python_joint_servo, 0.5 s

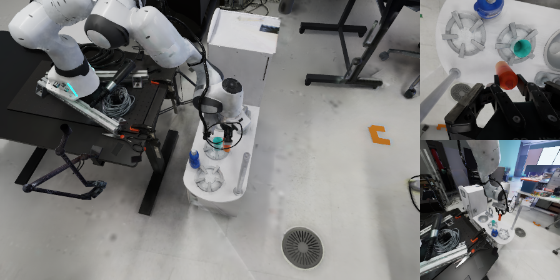R joints -10 57 8 -93 -15 151 -7, 658 -20 192, 1 0 -100, -25 97 0, 35. Camera 760 -675 1266, -14 50 -85, 96 27 0
arm.servo_j([-0.169, 1.003, 0.136, -1.630, -0.258, 2.628, -0.126])
arm.gripper.move(0.035)

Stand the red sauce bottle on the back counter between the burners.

arm.servo_j([-0.166, 1.395, 0.135, -1.106, -0.242, 2.488, -0.204])
arm.gripper.move(0.000)
